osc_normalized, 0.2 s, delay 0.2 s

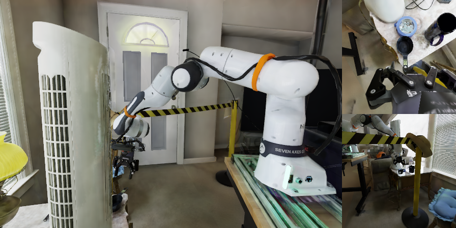R 655 -237 118, 11 36 -93, 97 -25 2, 88. Camera 320 562 599, 9 -98 -16, -100 -9 -1

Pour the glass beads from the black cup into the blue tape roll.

[0.002, -0.003, 0.001, 0.000, 0.000, 0.000, -1.00]
